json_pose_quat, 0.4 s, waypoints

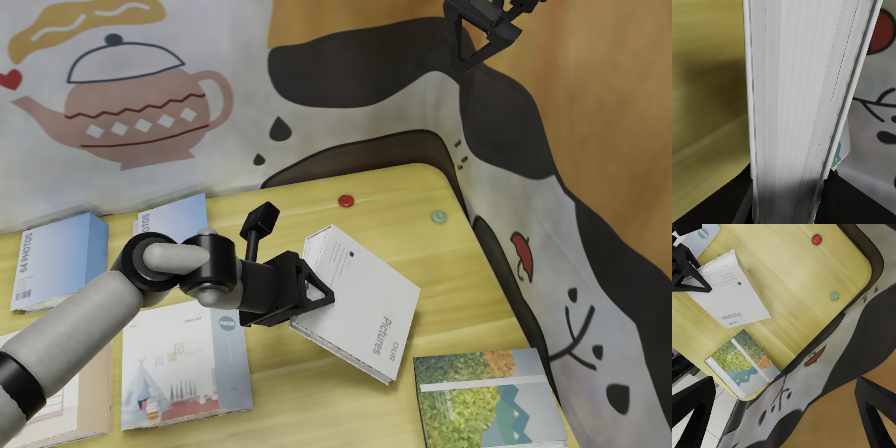R 479 -176 464, 17 17 -97, 70 -72 0, 89. L 417 4 145, 9 -74 -67, -23 -67 71, 27. Camera 31 66 791, 61 -13 -78, -21 -98 0
{"right": {"position": [0.479, -0.176, 0.464], "rotation": [0.045, -0.920, -0.373, -0.112], "gripper": 0.089}, "left": {"position": [0.417, 0.004, 0.145], "rotation": [0.399, 0.908, -0.089, 0.087], "gripper": 0.027}}

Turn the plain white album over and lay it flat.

{"right": {"rotation": [0.045, -0.920, -0.372, -0.112], "gripper": 0.090}, "left": {"position": [0.404, 0.014, 0.139], "rotation": [0.414, 0.901, 0.010, 0.131], "gripper": 0.022}}
